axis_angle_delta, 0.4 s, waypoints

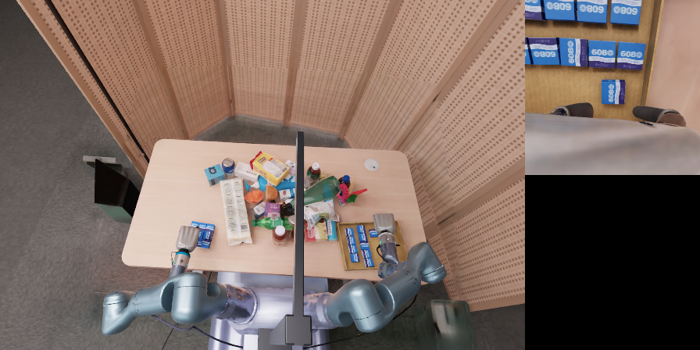R 390 -455 77, 0 3 -100, 98 17 1, 43, tips -28 92 115, -46 131 134, -46 75 91, -54 66 72, -70 68 55. L 274 356 81, 19 -4 -98, 98 -8 19, 32, tips -4 93 118, 12 124 139, 18 75 88, 38 80 89, 57 85 83. Camera -96 35 1308, 51 3 -86, 7 -100 1

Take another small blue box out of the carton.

right position: 0.2 0.0 -1.0; rotation: -0.93 0.10 -0.37 1.6; gripper: 5.0; thumb: 0.0 0.0 0.0; index: 0.0 -0.1 0.0; ring: 0.0 0.0 0.0
left position: -0.1 0.0 -1.2; rotation: 0.70 -0.53 -0.48 2.0; gripper: 1.2; thumb: 0.0 -0.1 0.1; index: 0.0 0.1 0.0
